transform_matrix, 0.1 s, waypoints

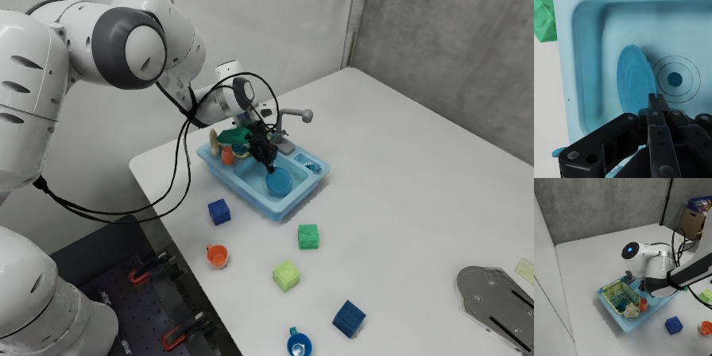R 618 173 105, 7 -50 -86, -15 85 -50, 2. Camera 191 -363 828, 41 53 -75, 79 -61 0
matrix: -0.985 -0.154 0.073 0.618 -0.169 0.851 -0.498 0.173 0.015 -0.503 -0.864 0.105; gripper: 0.002

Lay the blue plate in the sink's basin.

matrix: -0.987 -0.137 0.081 0.623 -0.160 0.850 -0.502 0.175 0.000 -0.508 -0.861 0.100; gripper: 0.000
